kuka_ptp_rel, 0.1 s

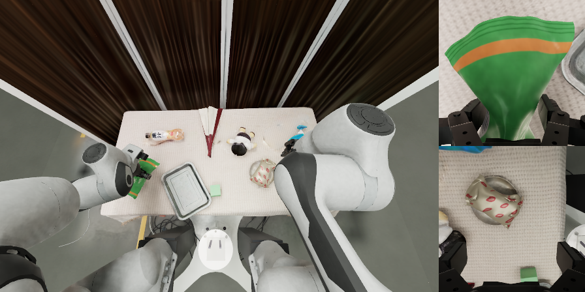R joints 1 -42 -1 -154 1 113 46, 329 -248 318, 1 2 -100, -100 2 -1, 85. L joints 30 -4 -15 -164 -5 162 -3, 350 346 83, 3 0 -100, -39 -92 -1, 50. Camera 182 -19 861, 38 0 -92, 2 -100 1

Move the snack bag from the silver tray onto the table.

L: PTP_REL {A1 0.16, A2 1.67, A3 0.66, A4 0.35, A5 1.29, A6 1.27, A7 -0.40}
L: GRIP(50.1)
